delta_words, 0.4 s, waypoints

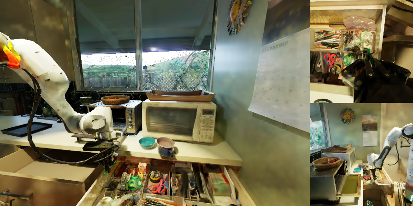R -254 475 556, 8 98 -17, -99 10 12, 12. Camera 689, 0 19 98, 100 0 0

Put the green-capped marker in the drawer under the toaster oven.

R left 175 up 5 away 39 tipaway 1 tipright 2 close 12
